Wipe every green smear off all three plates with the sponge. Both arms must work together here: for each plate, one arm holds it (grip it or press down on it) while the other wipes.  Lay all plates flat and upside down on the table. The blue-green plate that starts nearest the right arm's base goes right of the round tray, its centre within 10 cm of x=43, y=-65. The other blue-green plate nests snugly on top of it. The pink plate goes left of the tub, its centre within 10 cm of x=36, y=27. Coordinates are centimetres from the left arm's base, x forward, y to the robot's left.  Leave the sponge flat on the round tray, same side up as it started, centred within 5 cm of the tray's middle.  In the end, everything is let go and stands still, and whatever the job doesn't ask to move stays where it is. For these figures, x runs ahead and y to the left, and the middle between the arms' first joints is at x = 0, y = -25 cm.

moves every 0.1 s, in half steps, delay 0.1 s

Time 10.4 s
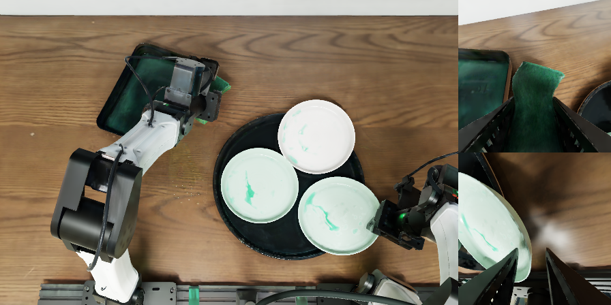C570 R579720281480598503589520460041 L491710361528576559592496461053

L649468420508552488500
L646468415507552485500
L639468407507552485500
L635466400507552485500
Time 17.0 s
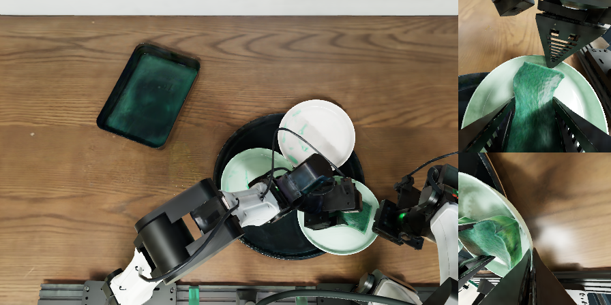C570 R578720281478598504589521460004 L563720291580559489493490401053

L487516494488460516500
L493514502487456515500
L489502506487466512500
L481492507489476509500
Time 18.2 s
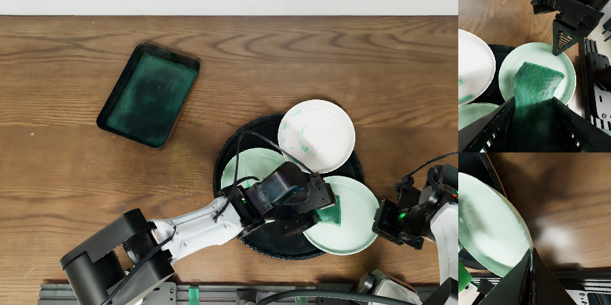C570 R578720281478598504589521460004 L539709292570570510526487404053

L364470544519464514500
L370472543519466514500
L401476538516474512500
L426480534515478510500
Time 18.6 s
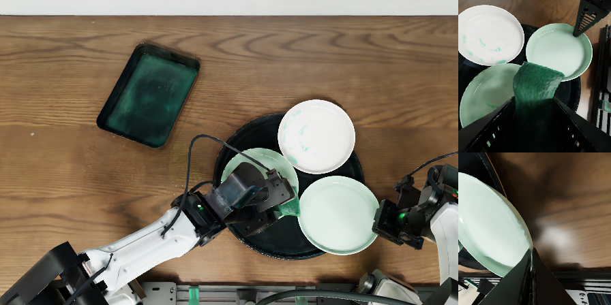C570 R578720281478598504589521460004 L519707295561575524541495409053

L458482524512486505500
L473486519509490502500
L483486517507492501500
L484488515507492501500
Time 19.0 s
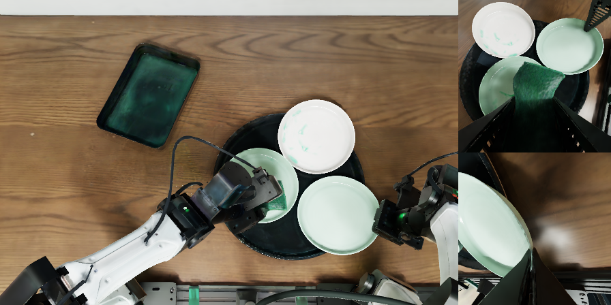C570 R578720281478598504589521460004 L515706296559576527543499410053

L486486517507492501500
L486486517506492500500
L488488514506494500500
L493492508
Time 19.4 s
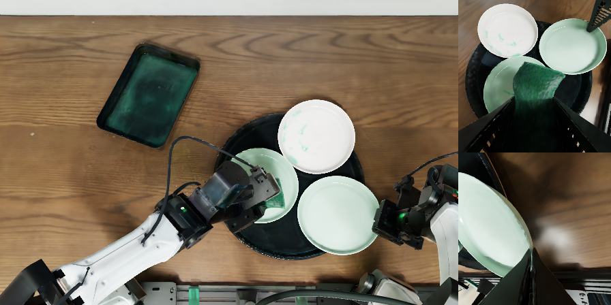C570 R578720281478598504589521460004 L514705298558575531546501411053

L497498503
hold
hold
hold
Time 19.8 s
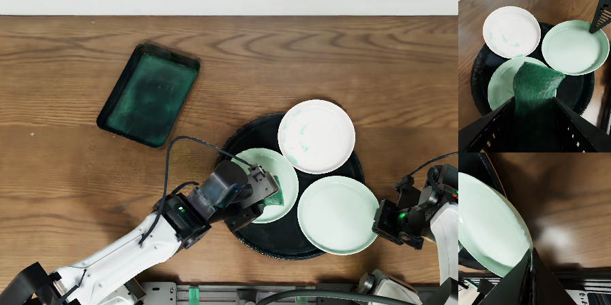C570 R578720281478598504589521460004 L513705299558575532546502411053

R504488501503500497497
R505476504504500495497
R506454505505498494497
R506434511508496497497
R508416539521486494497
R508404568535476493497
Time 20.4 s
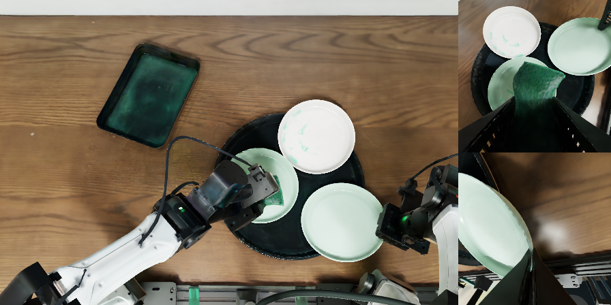C570 R581714278486599498591513460004 L513705299558575532546502411053

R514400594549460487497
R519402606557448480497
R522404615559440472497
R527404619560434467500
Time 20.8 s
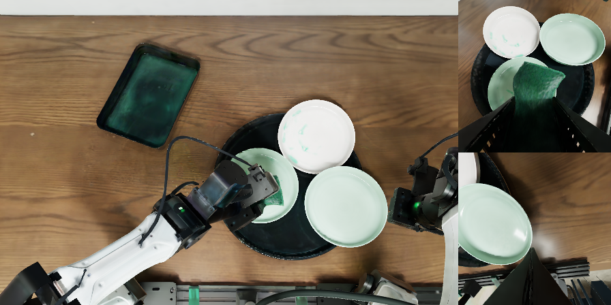C570 R587703292499598519598505481000 L513705299558575532546502411053

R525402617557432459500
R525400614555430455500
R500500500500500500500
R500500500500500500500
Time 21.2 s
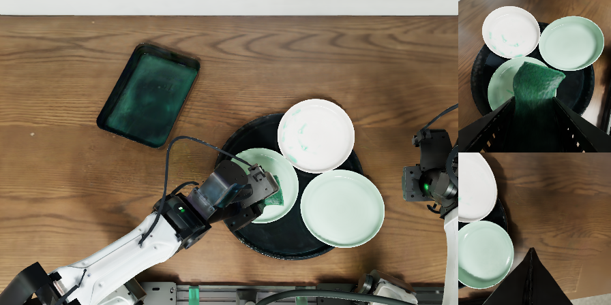C570 R595694305513591539599484504000 L513705299558575532546502411053

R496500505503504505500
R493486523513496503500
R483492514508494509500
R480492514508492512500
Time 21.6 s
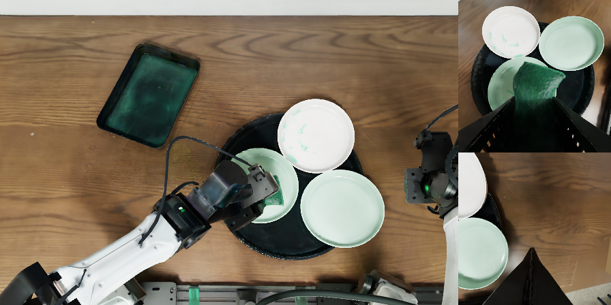C570 R597695304518592536598481500000 L513705299558575532546502411053

R477492514508492512500
R477492514508492512500
R472498505501496520532
R467504495496500526532
R456518475482512542520
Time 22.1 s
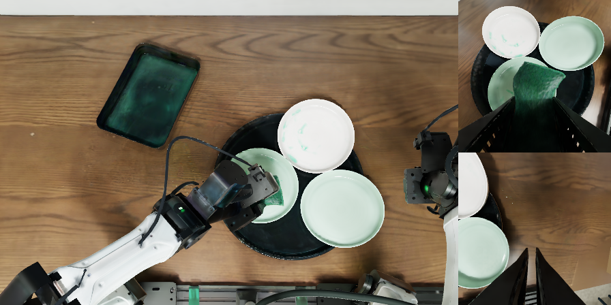C570 R595697302513594533599486501031 L513705299558575532546502411053

R449522464474524554500
R446522461472534560500
R448520463472540560500
R456512478479536551500
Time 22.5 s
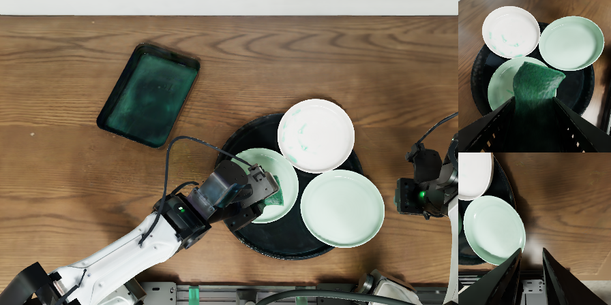C570 R587704291491599509599510488031 L513705299558575532546502411053

R465504491489530540500
R478494507499520526500
R485488511504512517500
R488486514505508512500
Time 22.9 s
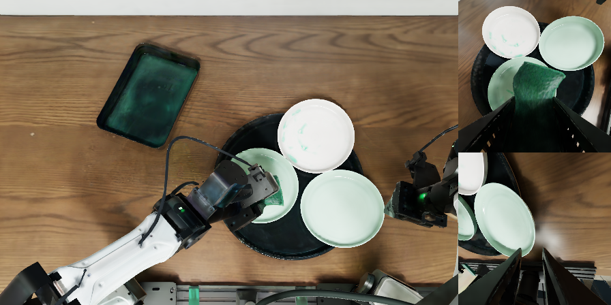C570 R583706289479598503595521477031 L513705299558575532546502411053

R491486513506508511500
R494486513508506509500
R494486513506506508500
R495488512505504507500
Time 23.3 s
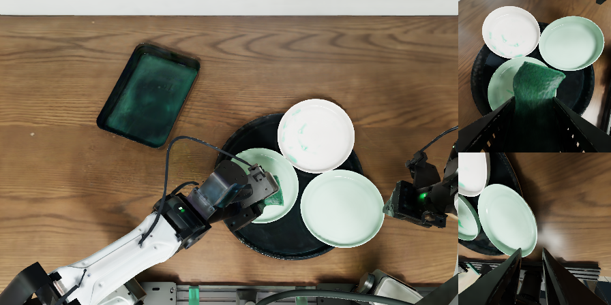C570 R583705289476597504594524475031 L513705299558575532546502411053

R498492509505502504500
R499496504
hold
hold
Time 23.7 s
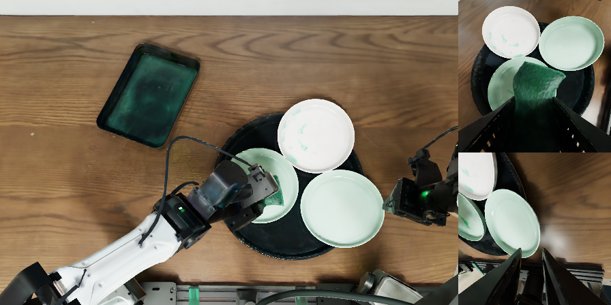C570 R582704290474596506593526475031 L513705299558575532546502411053

hold
hold
R498516490496500499509
R494534482491500498509
R493552475487502497500
